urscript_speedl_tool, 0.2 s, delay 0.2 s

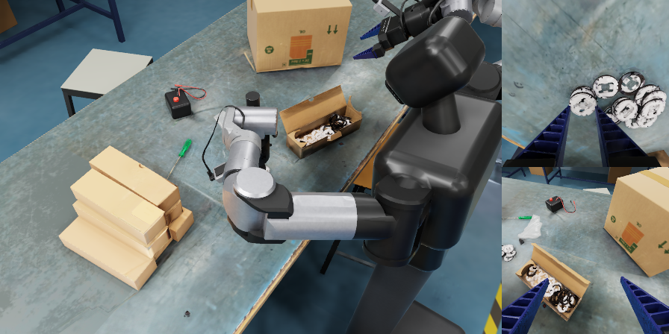R 327 709 1105, -75 59 31, 35 -4 93, 103. L 12 951 738, 0 100 0, -23 0 97, 37. Camera 984, 0 75 66, 100 0 0

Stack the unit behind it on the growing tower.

speedl(in_tool([0.000, 0.000, 0.000, 0.00, 0.00, 0.00]), a=5) # right
rq_move(0) # right
speedl(in_tool([-0.001, 0.002, 0.004, -0.02, 0.01, 0.01]), a=5) # left
rq_move(131) # left
